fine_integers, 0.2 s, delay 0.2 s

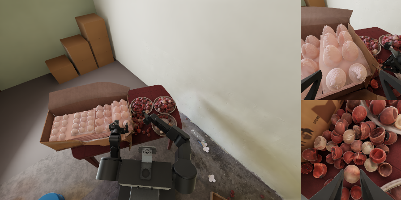R 511 63 72, 20 43 -88, 74 -65 -15, 28. L 364 247 284, 93 2 -36, 3 -100 1, 99. Camera -110 -20 1204, 63 4 -78, 7 -100 1
51102,6264,7212,-25388,-10953,-5264,2834,36428,24732,28371,-25844,-389,-17716,9914

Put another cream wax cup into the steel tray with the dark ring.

51305,5062,7461,-25453,-10940,-5257,2379,36428,24732,28371,-25844,-389,-17716,9913
